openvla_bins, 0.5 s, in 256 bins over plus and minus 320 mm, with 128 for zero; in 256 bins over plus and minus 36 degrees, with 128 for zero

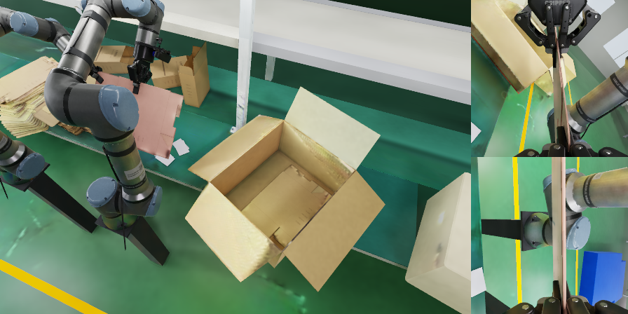R -375 -251 1029, -27 95 17, -24 10 -97, 4. L -525 -300 1061, 70 71 -10, -24 10 -97, 3. Camera 1115, 0 -56 -83

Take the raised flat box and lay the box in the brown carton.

128 128 128 128 128 128 1 128 128 128 129 128 128 130
